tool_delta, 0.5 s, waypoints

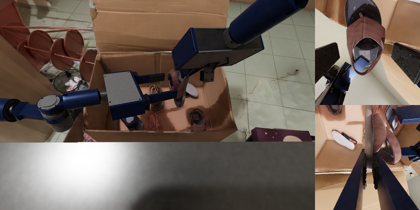R 80 340 278, -29 91 31, -94 -21 -27, 7. L 26 374 257, 94 18 30, -34 32 88, 84. Base. Head 0 63. Camera 628, 0 89 45, 100 0 0

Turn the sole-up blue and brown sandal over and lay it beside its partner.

R500500500500500500493 L502500532500500499500 B500500500 E500499
